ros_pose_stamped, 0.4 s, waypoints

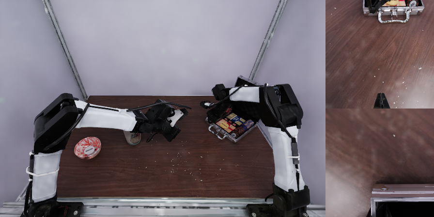R 469 -269 28, 23 17 -96, 59 -80 0, 13. L 305 -61 119, 40 -63 -66, -84 -54 0, 0. Camera -178 6 652, 77 1 -63, 1 -100 0
right_pose: {position: {x: 0.4691, y: -0.2686, z: 0.0277}, orientation: {x: -0.940, y: -0.309, z: -0.136, w: 0.045}}
right_gripper: {position: 0.0131}
left_pose: {position: {x: 0.3045, y: -0.0609, z: 0.1192}, orientation: {x: 0.800, y: -0.438, z: 0.360, w: 0.197}}
left_gripper: {position: 0.0000}

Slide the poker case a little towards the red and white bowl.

right_pose: {position: {x: 0.4629, y: -0.2286, z: 0.0285}, orientation: {x: -0.939, y: -0.312, z: -0.135, w: 0.049}}
right_gripper: {position: 0.0000}
left_pose: {position: {x: 0.3036, y: -0.0611, z: 0.1186}, orientation: {x: 0.799, y: -0.438, z: 0.362, w: 0.197}}
